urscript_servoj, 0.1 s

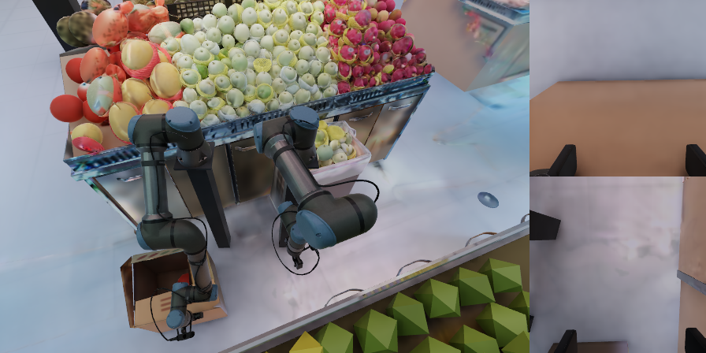R joints -250 -175 -128 32 89 -89, -338 -214 655, 0 -1 -100, -94 -33 0, 87. L joints 93 -219 -27 -31 90 -8, -559 338 310, 11 3 -99, -20 98 0, 88. Camera -745 -70 1891, 59 -1 -80, -1 -100 0
servoj([-4.3637, -3.0498, -2.2283, 0.5514, 1.5489, -1.5620]) # right
rq_move(2) # right
servoj([1.6308, -3.8238, -0.4758, -0.5466, 1.5666, -0.1409]) # left
rq_move(0) # left

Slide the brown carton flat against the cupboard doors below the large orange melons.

rq_move(0) # right
servoj([1.6275, -3.8006, -0.5253, -0.5262, 1.5658, -0.1510]) # left
